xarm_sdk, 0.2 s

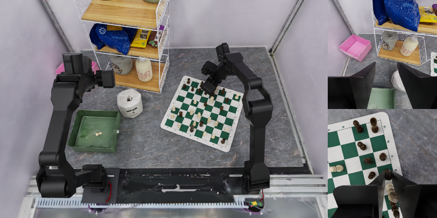R 485 -184 47, 20 27 -94, 82 -58 1, 11. L 353 307 286, 76 2 -65, 3 -100 0, 39. Camera -172 13 946, 49 3 -87, 1 -100 -3
right.set_servo_cartesian([485.3, -184.1, 46.7, 179.6, -19.6, 54.8])
right.set_gripper_position(104)
left.set_servo_cartesian([353.0, 307.2, 286.4, -179.7, -49.8, 1.3])
left.set_gripper_position(389)

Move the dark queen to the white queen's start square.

right.set_servo_cartesian([486.0, -184.3, 61.8, 179.5, -19.8, 54.9])
right.set_gripper_position(60)
left.set_servo_cartesian([353.0, 307.2, 286.4, -179.9, -49.8, 1.5])
left.set_gripper_position(397)
